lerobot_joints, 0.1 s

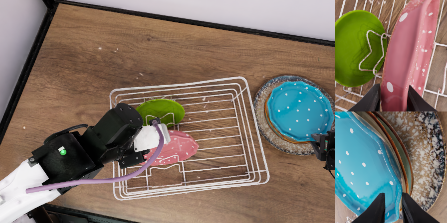R joints -22 95 59 -31 -21 57, 363 -390 79, 47 19 -86, -84 -20 -51, 17. L joints -39 79 62 -41 3 23, 264 78 166, 39 -36 -85, -85 -49 -18, 23. Camera 151 1 758, 31 6 -95, 18 -98 0
{"right_j1.pos": -22.3, "right_j2.pos": 95.2, "right_j3.pos": 59.0, "right_j4.pos": -30.7, "right_j5.pos": -21.1, "right_j6.pos": 57.4, "right_grip.pos": 19, "left_j1.pos": -39.5, "left_j2.pos": 78.8, "left_j3.pos": 62.0, "left_j4.pos": -41.1, "left_j5.pos": 3.0, "left_j6.pos": 22.7, "left_grip.pos": 26}

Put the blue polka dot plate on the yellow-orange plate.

{"right_j1.pos": -24.1, "right_j2.pos": 91.6, "right_j3.pos": 60.3, "right_j4.pos": -36.6, "right_j5.pos": -21.7, "right_j6.pos": 55.6, "right_grip.pos": 20, "left_j1.pos": -41.4, "left_j2.pos": 77.2, "left_j3.pos": 61.6, "left_j4.pos": -41.2, "left_j5.pos": 0.3, "left_j6.pos": 22.2, "left_grip.pos": 0}
